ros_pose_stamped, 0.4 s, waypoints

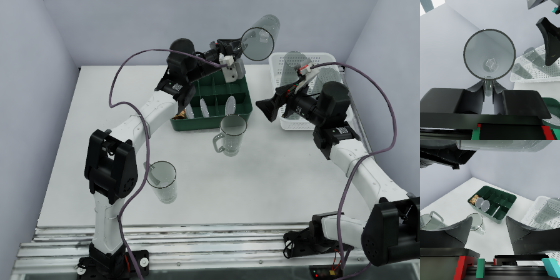R 365 -190 272, 80 59 -10, 58 -81 -11, 87. L 457 -118 391, 27 -94 18, -46 -30 -84, 13. Camera -181 50 928, 53 -7 -84, -12 -99 1
right_pose: {position: {x: 0.3653, y: -0.1904, z: 0.2722}, orientation: {x: -0.717, y: -0.193, z: -0.623, w: 0.246}}
right_gripper: {position: 0.0866}
left_pose: {position: {x: 0.4567, y: -0.1185, z: 0.3910}, orientation: {x: 0.259, y: -0.584, z: 0.762, w: 0.105}}
left_gripper: {position: 0.0129}

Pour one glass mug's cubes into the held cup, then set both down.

right_pose: {position: {x: 0.3681, y: -0.2555, z: 0.2297}, orientation: {x: -0.734, y: -0.106, z: -0.658, w: 0.130}}
right_gripper: {position: 0.0869}
left_pose: {position: {x: 0.4564, y: -0.1186, z: 0.3909}, orientation: {x: 0.260, y: -0.584, z: 0.762, w: 0.106}}
left_gripper: {position: 0.0000}
